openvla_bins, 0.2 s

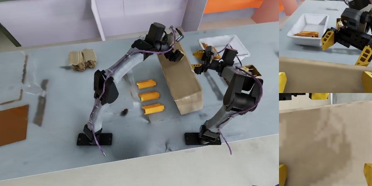R 313 -192 849, -93 -29 23, 37 -78 50, 92. L 208 -238 780, 88 -7 46, 32 82 -48, 90. Camera 879, -1 -50 -87

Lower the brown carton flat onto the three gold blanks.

127 128 128 128 128 127 255 128 128 128 128 128 128 247
